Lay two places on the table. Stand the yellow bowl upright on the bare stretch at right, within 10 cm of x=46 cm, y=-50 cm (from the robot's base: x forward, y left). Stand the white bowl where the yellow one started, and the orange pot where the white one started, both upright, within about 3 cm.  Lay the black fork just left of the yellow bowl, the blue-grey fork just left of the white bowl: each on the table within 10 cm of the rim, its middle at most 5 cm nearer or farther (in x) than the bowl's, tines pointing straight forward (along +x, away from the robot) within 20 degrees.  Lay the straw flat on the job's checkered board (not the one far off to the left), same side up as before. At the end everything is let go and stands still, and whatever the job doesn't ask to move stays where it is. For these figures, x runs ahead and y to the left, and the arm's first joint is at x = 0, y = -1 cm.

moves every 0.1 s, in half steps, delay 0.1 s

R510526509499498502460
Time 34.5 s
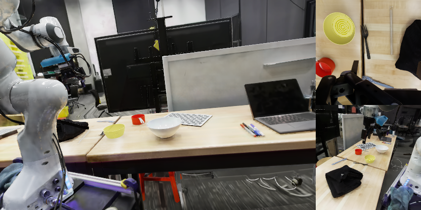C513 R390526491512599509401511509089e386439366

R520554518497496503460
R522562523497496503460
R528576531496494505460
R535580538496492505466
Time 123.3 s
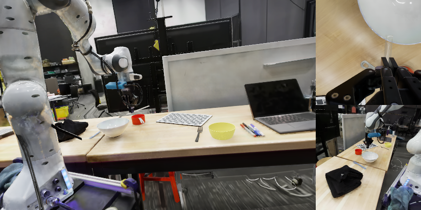C513 R456567505500600500424500565007e411438413

R575506537498530499493
R557506532498524499493
R559506534498526501493
R562506535498528501493
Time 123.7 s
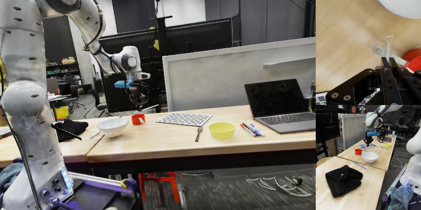C513 R467567508500600501433500574007e418441416

R574504539498530499493
R556506536498524499493
R559508539498526501493
R563508540498528501493
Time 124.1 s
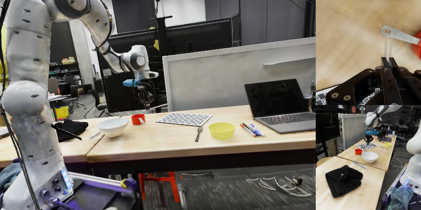C513 R478567511500600500443500582007e425445419

R575504543498530499493
R555506539498524499493
R556506542498524499493
R560506545498526499493
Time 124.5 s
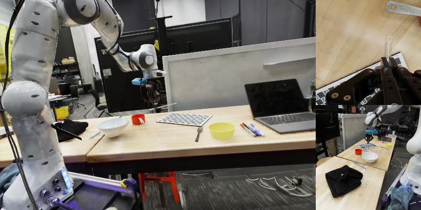C513 R490567514500600501454499589007e431449423

R571504548498530499493
R554506541498524499493
R558512544498524499493
R562518546498528499493
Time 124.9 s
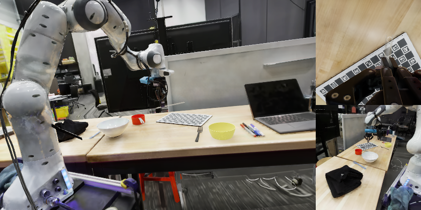C513 R501567517500600501465499594007e437454426

R572520551498530499493
R555518546498524499493
R546540543498522499493
R535560542498522499493
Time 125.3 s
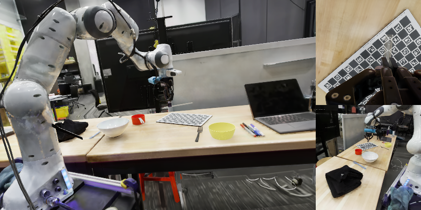C513 R511569520499600501477499597007e442461430

R532572541496522499493
R522562538496518499493
R512556535499512498493
R503548532499508496493
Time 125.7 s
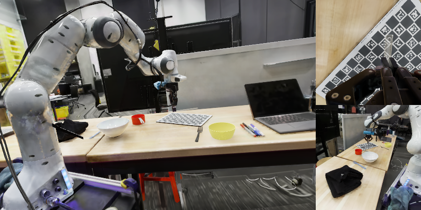C513 R517578522498600500486500599007e447468434

R498542529499504496493
R496536528502504494493
R496532528502502494493
R498528529502502494493
